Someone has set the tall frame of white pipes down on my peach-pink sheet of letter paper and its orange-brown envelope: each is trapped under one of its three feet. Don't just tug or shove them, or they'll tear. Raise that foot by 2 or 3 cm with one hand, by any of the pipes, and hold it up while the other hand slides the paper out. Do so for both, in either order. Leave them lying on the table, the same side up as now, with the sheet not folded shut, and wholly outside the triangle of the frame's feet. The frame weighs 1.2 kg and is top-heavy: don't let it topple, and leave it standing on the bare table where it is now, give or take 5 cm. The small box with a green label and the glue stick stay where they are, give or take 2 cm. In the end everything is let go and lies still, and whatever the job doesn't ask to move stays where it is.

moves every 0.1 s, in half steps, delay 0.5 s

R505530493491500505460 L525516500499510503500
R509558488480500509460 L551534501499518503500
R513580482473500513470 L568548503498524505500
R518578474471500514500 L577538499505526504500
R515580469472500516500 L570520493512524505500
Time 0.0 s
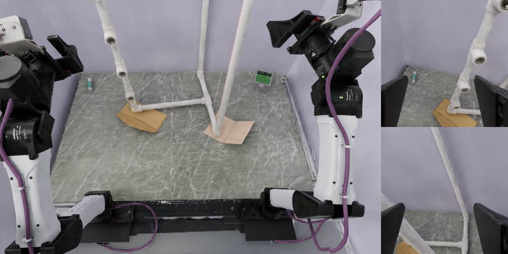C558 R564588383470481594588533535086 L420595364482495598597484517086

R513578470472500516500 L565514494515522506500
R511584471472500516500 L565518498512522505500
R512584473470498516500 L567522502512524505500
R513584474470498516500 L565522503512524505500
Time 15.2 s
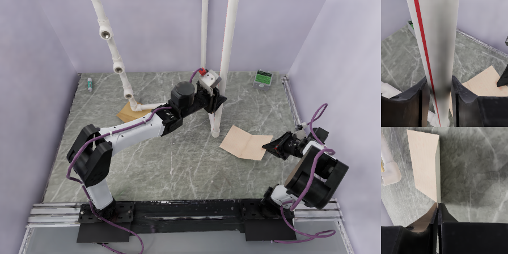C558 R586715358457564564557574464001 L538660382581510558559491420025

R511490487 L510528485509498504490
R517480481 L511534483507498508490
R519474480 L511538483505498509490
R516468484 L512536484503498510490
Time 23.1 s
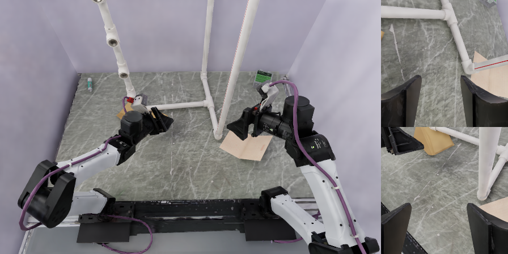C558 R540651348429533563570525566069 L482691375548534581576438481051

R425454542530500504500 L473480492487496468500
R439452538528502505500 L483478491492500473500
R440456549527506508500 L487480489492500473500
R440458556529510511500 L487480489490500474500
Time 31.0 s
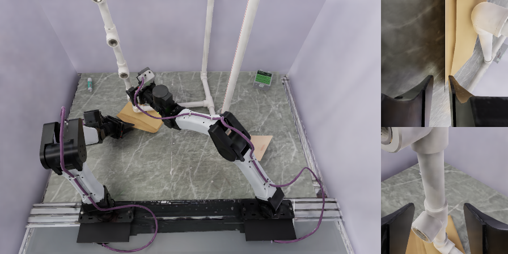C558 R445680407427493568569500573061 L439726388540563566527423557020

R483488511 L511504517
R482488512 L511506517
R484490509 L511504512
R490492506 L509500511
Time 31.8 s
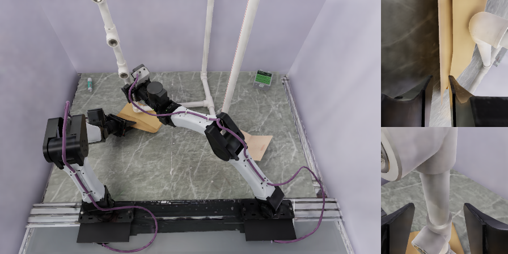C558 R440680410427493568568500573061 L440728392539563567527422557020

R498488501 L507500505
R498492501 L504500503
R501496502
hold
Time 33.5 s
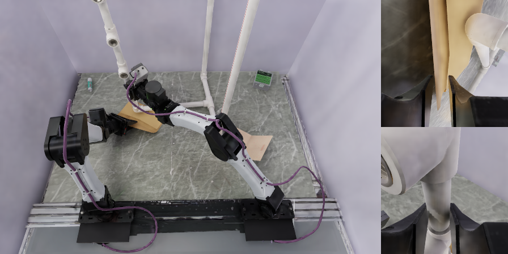C558 R439679411428493569569500572025 L441728393539561569527421555020

R520442498497498515490
R520442498497498515490
R518442499497498515490
R518442499497498515490
R518444499497498515490
R515444503500500516490
R512446505500502516490
R507454505501502513490
R503466501501502511490
R496478497504500507490
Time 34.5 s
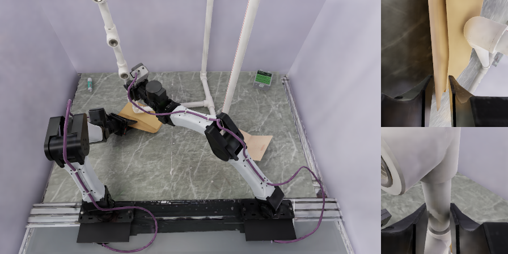C558 R439679410427494568568500574025 L441728393539561569527421555020

R492488493
R491492491
R492492493
R493492495
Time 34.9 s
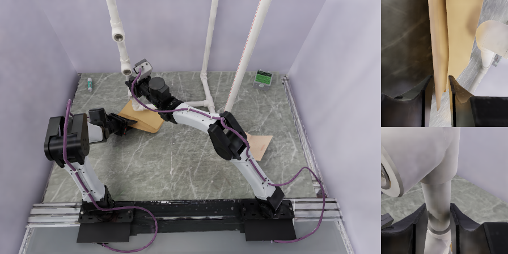C558 R442674411427492568568505573025 L441728393539561569527421555020

R495492498
R497492499
R496494497
R495494498
R494496497
R494498497
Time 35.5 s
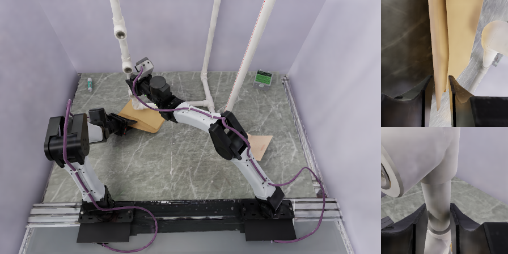C558 R442673412428491569568506573025 L441728393539561569527421555020

R494498497
R494498497
R496498497
R496498497
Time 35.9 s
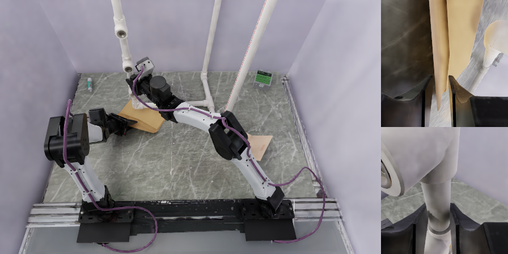C558 R443672412429490569569506572025 L441728393539561568527421555020

R496498497
R496498497 L500500500500500500480
R496498497 L500500500500500500480
R496498497 L500500500500500500489
R496498497
R496500497
R496502497
R496502497
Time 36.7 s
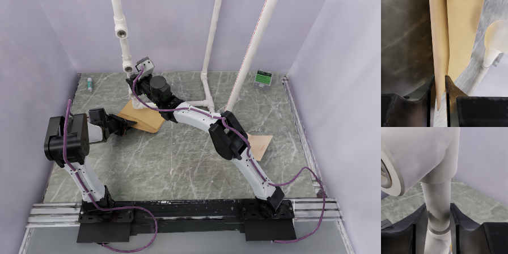C558 R443672412429490569569506572025 L441728393539561568527421555006

R496504497
R496504497 L491500480
R496504497 L479498459
R496504497 L471496439
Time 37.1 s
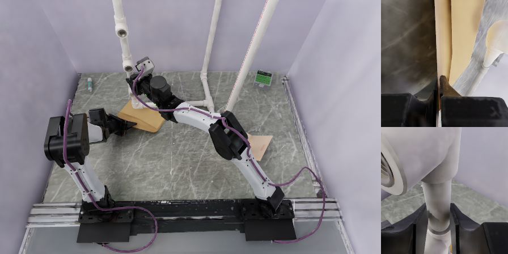C558 R443671412429489569569506572025 L441728393539561568527421555001

R496504497 L462490432
R496504497 L464488435504506500499
R496504497 L475490438504508500499
R497502499 L484494447503510498499
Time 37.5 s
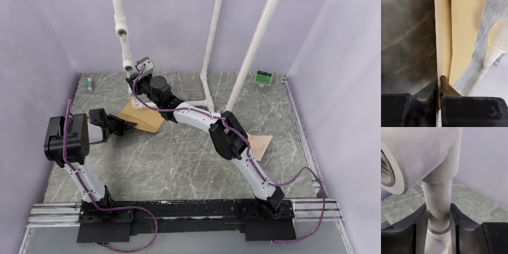C558 R443671412429488569569506572025 L441729391539562568527422556001

L496496463503510498499
L499496469503512498499
L499494473503510498499
L497494470503510498499
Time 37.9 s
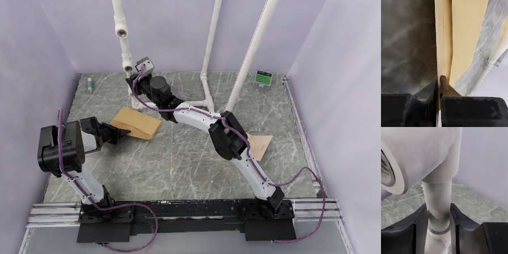C558 R443671412429488569569505572025 L435728381536563569525422558001

L497492474503508498499
L498494476503508498499
L501496477503508498499
L500496475503508498499
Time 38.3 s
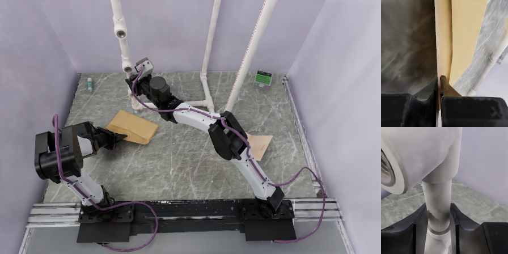C558 R442672412429489569569505572025 L432728376537563568526422558001

L500494479503508498499
L503494485503508498499
L504494491505508497499
L508496493503508496499
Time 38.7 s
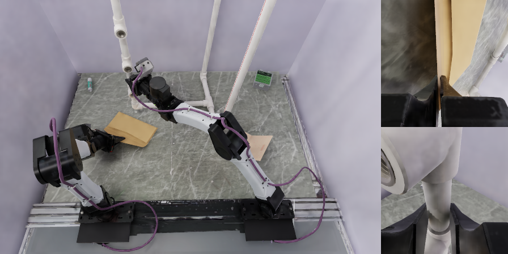C558 R442672412428489569569505572025 L430728373537563568526422557001

L508496493503506496499
L507496496503506496499
L507494496503506496499
L505496497503506496499
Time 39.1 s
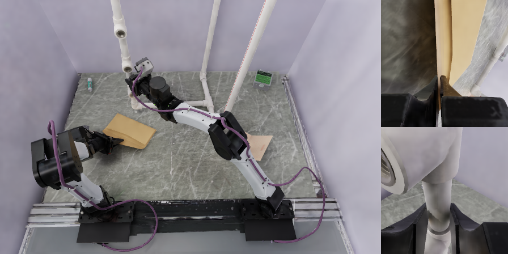C558 R442672412428488569568505573025 L429728371537563568527422557001

L503496498
L502498499
hold
hold
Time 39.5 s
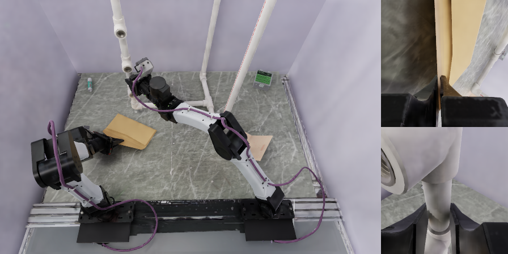C558 R442672412428488568568505573025 L430728370538563568527422557001

hold
hold
R496512500498502497490 L498500501500498500520
R490522499499502494490 L498500501500498500520
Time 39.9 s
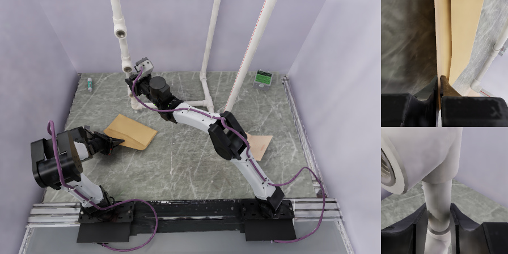C558 R442672412428488568568505573025 L430727370540561568527421555001

R486534499500502491490 L491488489500498500517
R480546497500502488490 L484478475
R481552495500502488490 L477464462
R480554493499502487490 L480458456
R484554493499502487490 L491456455
